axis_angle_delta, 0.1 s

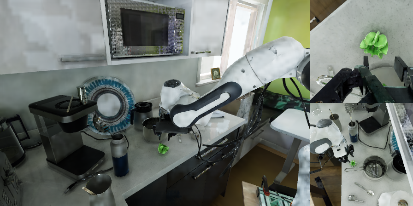R 588 -123 110, 17 -20 -96, 90 43 7, 45. Camera 331 525 586, 41 -84 -36, -90 -43 -1

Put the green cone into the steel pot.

position: -0.2 0.5 -0.7; rotation: 0.06 -0.21 -0.97 13.9; gripper: 8.5
